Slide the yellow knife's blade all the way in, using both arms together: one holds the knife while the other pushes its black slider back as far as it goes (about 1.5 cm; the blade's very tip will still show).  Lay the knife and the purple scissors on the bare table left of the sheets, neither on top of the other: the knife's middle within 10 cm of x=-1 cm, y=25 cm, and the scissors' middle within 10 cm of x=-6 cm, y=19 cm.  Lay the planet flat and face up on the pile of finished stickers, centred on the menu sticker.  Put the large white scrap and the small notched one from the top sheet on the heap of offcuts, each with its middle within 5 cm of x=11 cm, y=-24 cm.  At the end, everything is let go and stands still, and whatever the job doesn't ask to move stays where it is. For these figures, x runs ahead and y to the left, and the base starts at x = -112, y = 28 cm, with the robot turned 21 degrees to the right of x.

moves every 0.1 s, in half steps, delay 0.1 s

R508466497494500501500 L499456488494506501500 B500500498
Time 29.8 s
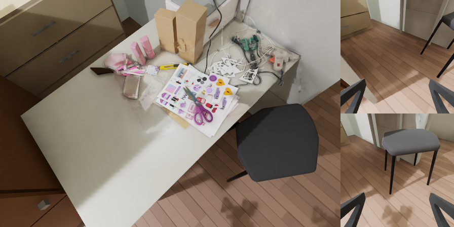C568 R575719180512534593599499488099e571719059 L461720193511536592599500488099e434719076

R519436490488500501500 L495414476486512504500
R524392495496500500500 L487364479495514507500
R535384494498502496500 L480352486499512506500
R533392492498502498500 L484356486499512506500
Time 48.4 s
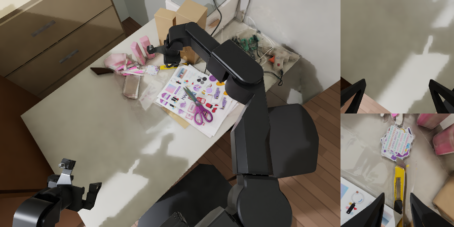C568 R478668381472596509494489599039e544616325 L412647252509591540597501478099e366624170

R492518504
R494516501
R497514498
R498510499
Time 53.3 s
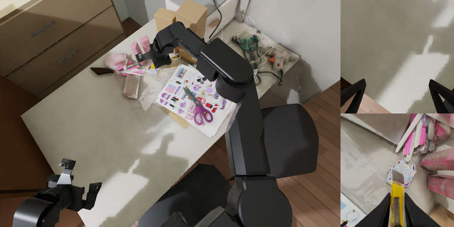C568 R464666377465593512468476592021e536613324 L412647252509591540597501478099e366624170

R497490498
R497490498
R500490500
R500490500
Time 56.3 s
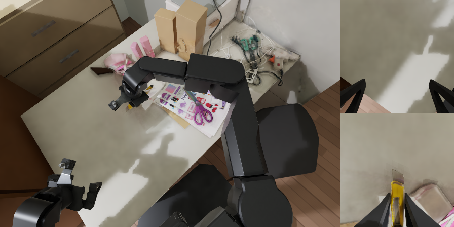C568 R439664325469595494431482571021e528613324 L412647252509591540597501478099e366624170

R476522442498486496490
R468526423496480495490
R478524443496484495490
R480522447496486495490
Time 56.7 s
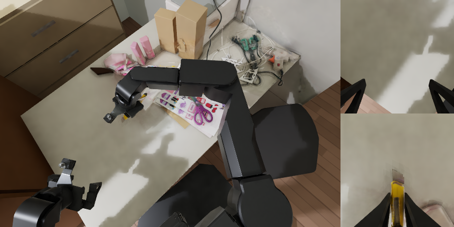C568 R435666314471595490425484564021e522613323 L412647252509591540597501478099e366624170

R475522443496486495490
R467524425496482495490
R478522443496486495490
R487522455496488495490
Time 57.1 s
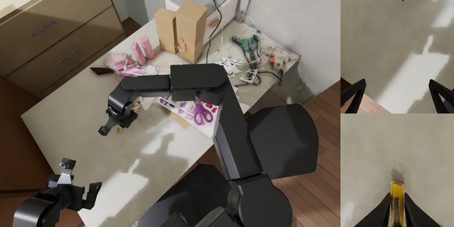C568 R430668304474596486419486557021e516614322 L412647252509591540597501478099e366624170

R486524462496490495490
R483526457496488495490
R485524461498490496490
R491518478
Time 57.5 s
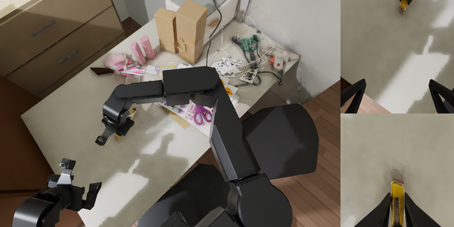C568 R427670298476596484415488551021e511615321 L412647252509591540597501478099e366624170

R497522488
R498528489
R500532487
R498528486
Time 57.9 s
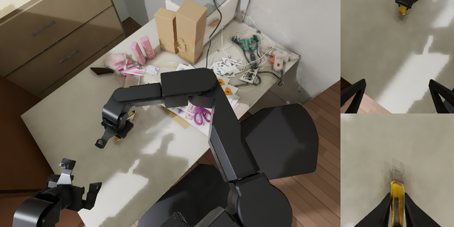C568 R427673297477596484415488551021e510616321 L412647252509591540597501478099e366624170

R497524488
R498518489
R499518492
R499518492
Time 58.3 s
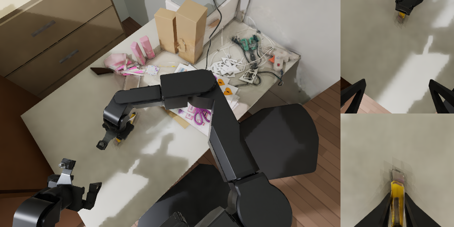C568 R427675296477596484415488551021e509618321 L412647252509591540597501478099e366624170

R499516492497498498516
R499512492498498499516
R496510495498500499514
R498510493
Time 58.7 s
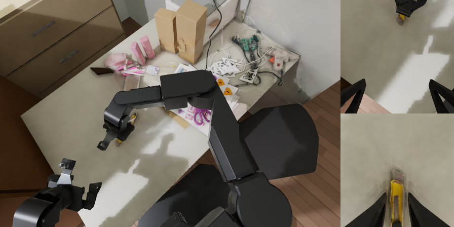C568 R427676296477596484415488551034e509619321 L412647252509591540597501478099e366624170

R498510493
R498510493
R498508496
R498504499
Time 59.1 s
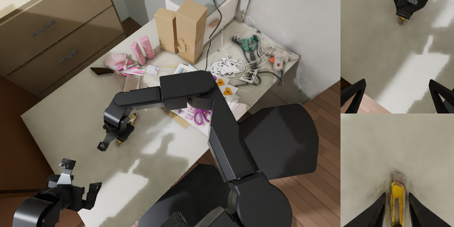C568 R426677295478596483414489550034e509619321 L412647252509591540597501478099e366624170

hold
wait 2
R506476515497514500500
R513448525493528502500
R515458527500520503500 Le503472490
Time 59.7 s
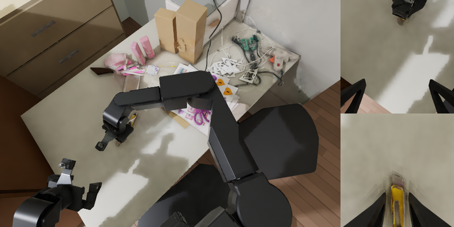C568 R426674295476595481420492559034e510618321 L412647252509591540597501478099e366623170

R518472526502520504500 Le505462486
R513488512496528502500 L491494498
R519488515493530502500 L494496498
R519490517495530504500 Le505466486
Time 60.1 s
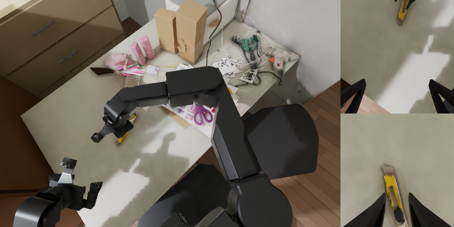C568 R427670300471594485433491574034e515616322 L412647253509591540597501477099e367619170

R519492517495532504529 L505508524501506498482e504460508
R522494514493530502529 L505506544502512501482
R520492513493530502516 L510516560501514498471
R518488516495532504500 L520520566500516497481
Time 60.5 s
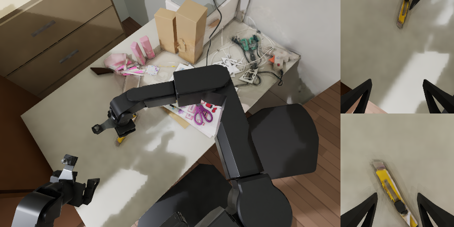C568 R429670304466594490455493589062e521617324 L412647259510590542596503471070e367616173

R519488515494530505530 L523532563496516495472e506480562
R520492513492530504530 L518534562499514494482e506478558
R519492515492532504517 L513532555510512493488
R518490513494530505500 L516528555522512487500
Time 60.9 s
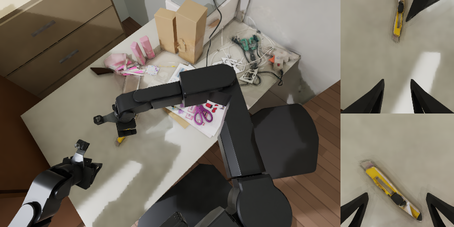C568 R431669308463593495479497598091e526618324 L415651271516588545592503460040e367617181

R518488513494530505500 L517550543522510481500
R518490513494530505500 L516554545526510479500
R514490511494530505500 L515554539526510479500
R516492509492530504500 L511550541527508481500
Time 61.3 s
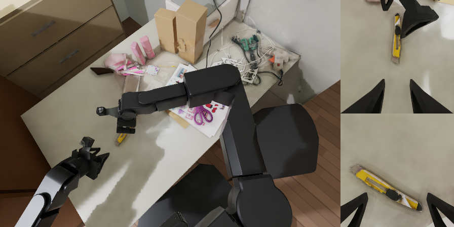C568 R432669311460592500503501600091e528619325 L419661280530575559588502452039e366626183

R514492508494530505500 L514546538525508481500
R514494508495528504500 L512540534518506483500
R512494501496516502500 L508526526511504488500
R510496503496514505500 L513516525505502494500
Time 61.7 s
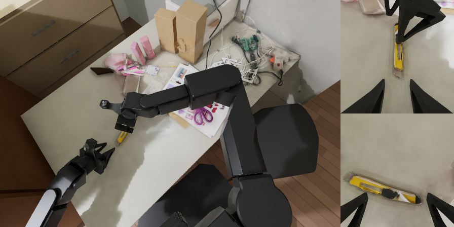C568 R434669313459591505522505597091e529620325 L419669286539563568586501449039e366634184

R509500504496516505500 L522512524
R510502503496514502500 L526514522501502496500
R509500504496512502500 L522516517499502494500e505518524
R506496502498508503500 L518512513499504494500e504514518
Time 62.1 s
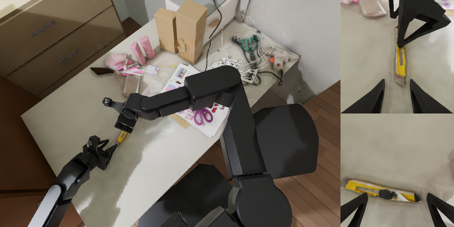C568 R434670315459591508534507594091e529621325 L421671289538562568586502449039e367636187

R505500496498510503500 L514506511502502494500
R505504496495516504500 L510496510
R503508492495516504500 L514496505
R500506493498512503500 L514498505
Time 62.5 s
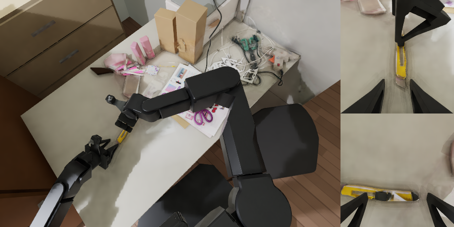C568 R436672316459590512546509588091e529622325 L421672290538562568586502450039e367638188

R497500488 L515496504
R495494486 L515498504
R499492492 L512500501
R498492493 L509500502
